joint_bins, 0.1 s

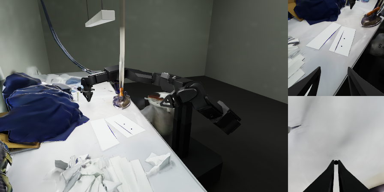R joints -101 32 111 -44 -116 -70 82, 697 -392 49, -1 1 -100, -87 -50 0, 7. L joints 69 -69 -31 82 120 -44 -87, 522 365 251, 38 -77 -51, -90 -44 0, 50. Torso joints 200. Base. Camera 1052 998 585, -51 -79 -34, -84 54 0

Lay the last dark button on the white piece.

125 133 125 114 128 117 123 0 128 128 128 128 128 128 128 128 128 128 128 128
